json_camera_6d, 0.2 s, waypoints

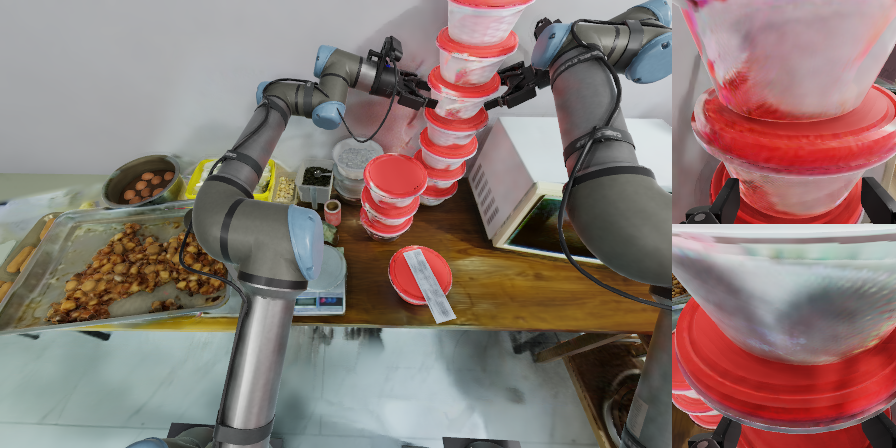R 384 -331 718, -79 22 57, 21 -78 59, 88. L 263 -342 729, 97 20 15, -7 79 -61, 88. Camera 767, -2 -61 -80
{"right": {"position": [0.384, -0.331, 0.718], "rotation": [-0.576, -0.589, -0.567, 0.213, -0.777, 0.592], "gripper": 0.088}, "left": {"position": [0.263, -0.342, 0.729], "rotation": [0.236, -0.579, -0.781, -0.069, 0.791, -0.608], "gripper": 0.088}}

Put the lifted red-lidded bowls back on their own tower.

{"right": {"position": [0.382, -0.340, 0.707], "rotation": [-0.575, -0.585, -0.572, 0.209, -0.781, 0.588], "gripper": 0.088}, "left": {"position": [0.265, -0.349, 0.716], "rotation": [0.233, -0.576, -0.784, -0.074, 0.793, -0.605], "gripper": 0.088}}
